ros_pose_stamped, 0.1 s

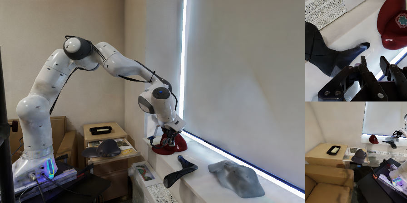R 378 -547 208, 59 3 -81, 75 35 56, 35. Camera -369 -801 521, 88 45 -12, 46 -89 2
pose: {position: {x: 0.3784, y: -0.5467, z: 0.2077}, orientation: {x: 0.537, y: 0.785, z: 0.188, w: 0.245}}
gripper: {position: 0.0351}

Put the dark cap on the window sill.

pose: {position: {x: 0.3764, y: -0.5170, z: 0.2171}, orientation: {x: 0.513, y: 0.811, z: 0.149, w: 0.237}}
gripper: {position: 0.0347}
